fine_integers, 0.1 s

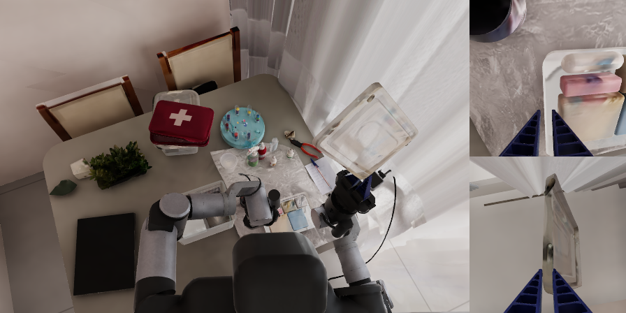R 314 -290 505, 10 -12 99, 87 48 -3, 13. L 313 -72 32, 3 -14 -99, 25 -96 14, 15. Camera 18 52 1320, 40 -2 -91, -5 -100 0
31375,-29005,50543,540,1595,-10657,1345,31265,-7163,3172,29760,3894,251,1539

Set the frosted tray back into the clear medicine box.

31388,-28983,50533,540,1596,-10656,0,31258,-7057,2863,29774,3920,242,0
